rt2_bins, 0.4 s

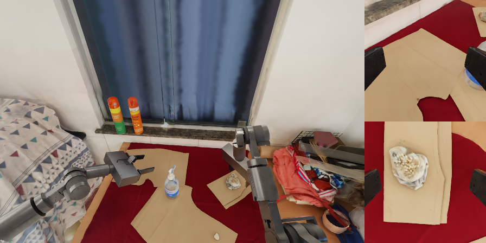R 554 -269 114, 15 -23 -96, -84 -54 -1, 94. L 597 176 160, 57 -66 -49, -78 -63 -5, 85. Base. Camera 55 -2 829, 79 0 -61, 0 -100 -1

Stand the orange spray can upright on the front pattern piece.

0 128 128 128 128 128 128 0 209 160 143 129 122 191 28 128 128 128
